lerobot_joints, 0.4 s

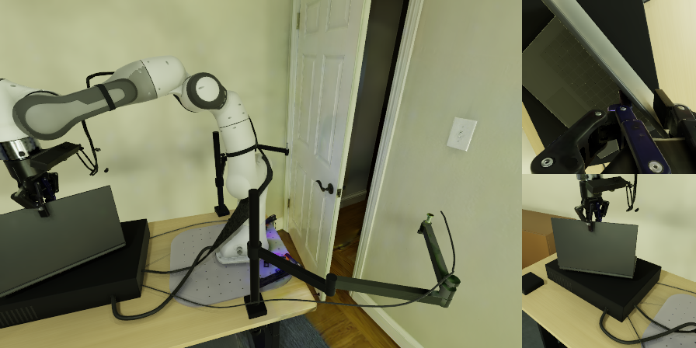R joints 142 18 51 -93 -15 101 30, -65 611 337, 1 -4 -100, -97 25 -2, 26. Camera -830 206 740, 87 -26 -43, -28 -96 0
{"j1.pos": 142.3, "j2.pos": 18.3, "j3.pos": 51.2, "j4.pos": -92.9, "j5.pos": -15.1, "j6.pos": 101.4, "j7.pos": 30.4, "grip.pos": 31}

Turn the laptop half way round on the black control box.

{"j1.pos": 148.3, "j2.pos": 23.6, "j3.pos": 47.1, "j4.pos": -86.7, "j5.pos": -15.4, "j6.pos": 96.1, "j7.pos": 51.6, "grip.pos": 0}
